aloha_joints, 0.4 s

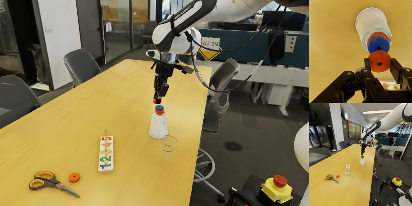R joints -39 22 23 -106 3 130 -74, 628 -169 177, 11 16 -98, -81 59 0, 36. Camera 90 485 555, 58 -69 -43, -75 -66 3
[-0.680, 0.384, 0.396, -1.848, 0.060, 2.271, -1.292, 0.41]

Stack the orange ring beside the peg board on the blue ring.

[-0.708, 0.374, 0.400, -1.878, 0.090, 2.286, -1.346, 0.00]
